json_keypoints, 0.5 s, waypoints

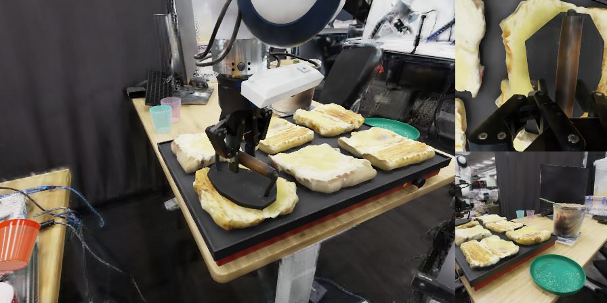R 501 237 130, 0 -3 -100, -1 100 -3, 39. Camera 205 528 382, 66 -57 -48, -66 -75 -2
{"arm": {"points": [501.6, 240.3, 249.6, 501.5, 207.1, 130.6, 501.1, 266.1, 128.8]}}

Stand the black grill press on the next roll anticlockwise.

{"arm": {"points": [495.3, 236.3, 263.7, 495.7, 226.2, 143.7, 495.6, 246.2, 143.7]}}
